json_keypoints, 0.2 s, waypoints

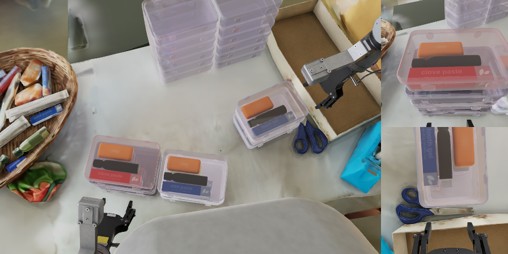R 406 -352 116, -5 31 -95, 99 16 0, 60. L 227 196 71, 71 -23 -66, -31 -95 -1, 60. Camera 105 34 897, 33 -6 -94, -19 -98 0
{"right": {"points": [411.8, -389.3, 230.4, 366.6, -358.8, 116.3, 445.4, -345.7, 116.5]}, "left": {"points": [141.1, 223.6, 150.2, 214.4, 158.0, 70.7, 239.4, 233.8, 71.3]}}

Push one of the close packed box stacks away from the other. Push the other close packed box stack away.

{"right": {"points": [416.2, -386.6, 228.6, 371.7, -359.5, 113.6, 449.1, -344.4, 114.2]}, "left": {"points": [138.5, 212.4, 146.4, 211.1, 146.3, 66.7, 236.4, 221.7, 67.0]}}
